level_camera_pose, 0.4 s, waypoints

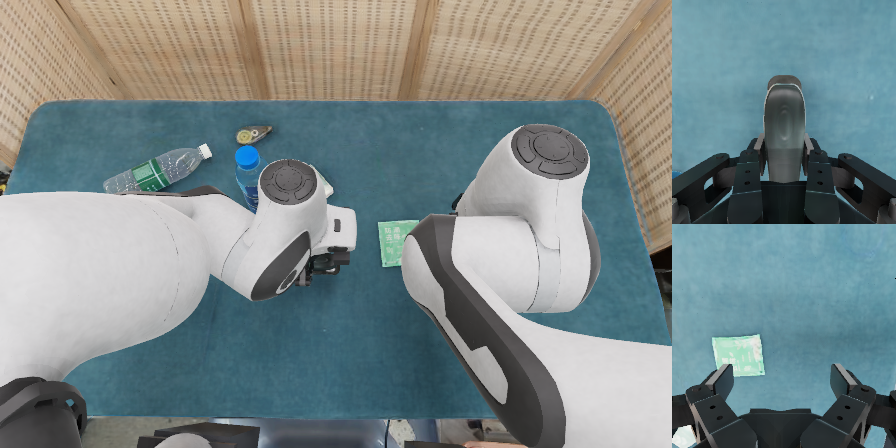R 194 674 217, 0 100 1, 0 1 -100, 85. L -59 794 245, 0 100 0, -1 0 -100, 29. Camera 879, 0 93 38, 100 0 0
R548668304500600501500501400085 L485699311500600500499500400029

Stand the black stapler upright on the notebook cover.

L450692308500600500499500400000
